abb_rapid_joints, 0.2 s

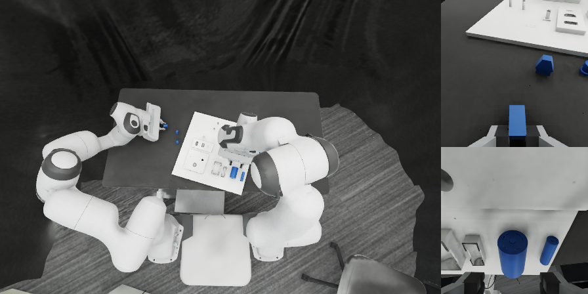R joints 3 17 12 -144 20 124 60, 302 -111 71, -61 18 -77, -29 -96 0, 45. L joints 67 61 -52 -117 15 143 149, 544 288 18, 0 -64 -77, -100 1 0, 11. Camera 39 -43 1177, 31 1 -95, -2 -100 -1
T_ROB_R: MoveAbsJ [2.8,17.0,12.2,-144.3,20.3,124.4,60.2], vmax, fine, tool0;
T_ROB_R: g_MoveTo 44.6;
T_ROB_L: MoveAbsJ [66.6,61.2,-51.6,-117.5,14.7,142.9,149.0], vmax, fine, tool0;
T_ROB_L: g_MoveTo 11.3;

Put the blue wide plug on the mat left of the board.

T_ROB_R: MoveAbsJ [3.5,21.0,12.6,-145.1,21.2,129.2,59.5], vmax, fine, tool0;
T_ROB_R: g_MoveTo 46.2;
T_ROB_L: MoveAbsJ [67.7,60.3,-52.7,-117.8,14.4,141.8,148.8], vmax, fine, tool0;
T_ROB_L: g_MoveTo 24.1;
